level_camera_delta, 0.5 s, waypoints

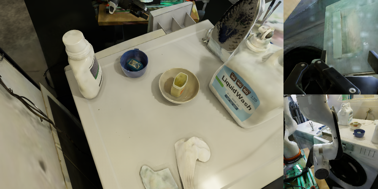R 27 669 824, 87 40 -29, 20 -82 -53, 70. Camera 595, -1 89 46, 100 1 0

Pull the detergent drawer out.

R481475492500503501514
